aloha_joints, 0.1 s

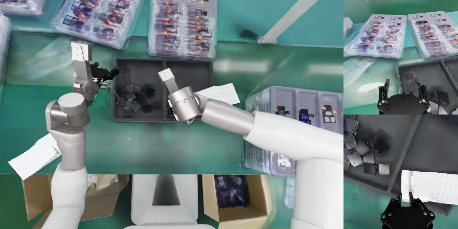R joints 78 22 -99 -87 143 42 -64, 420 -28 82, 13 5 -99, 40 -92 0, 22. L joints -13 17 7 -104 -18 61 3, 573 251 158, 80 -9 -60, -13 -99 -3, 70. Camera 289 16 751, 16 -4 -99, 1 -100 5
[-0.233, 0.290, 0.118, -1.807, -0.323, 1.071, 0.054, 1.00, 1.361, 0.378, -1.730, -1.521, 2.503, 0.739, -1.122, 0.32]

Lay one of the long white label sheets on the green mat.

[-0.233, 0.290, 0.118, -1.807, -0.323, 1.071, 0.054, 1.00, 1.348, 0.332, -1.748, -1.482, 2.495, 0.736, -1.143, 0.35]
